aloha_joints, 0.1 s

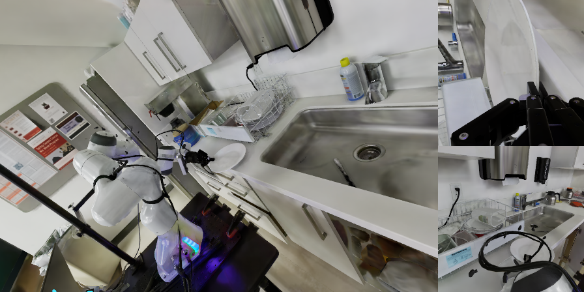R joints 102 61 -42 -104 -15 112 42, 384 329 39, 43 -80 -43, -23 36 -90, 5. Camera 82 -744 615, 31 85 -43, 66 -51 -55
[1.774, 1.063, -0.741, -1.816, -0.259, 1.954, 0.731, 0.05]

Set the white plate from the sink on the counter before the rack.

[1.767, 1.088, -0.748, -1.788, -0.249, 1.929, 0.751, 0.00]
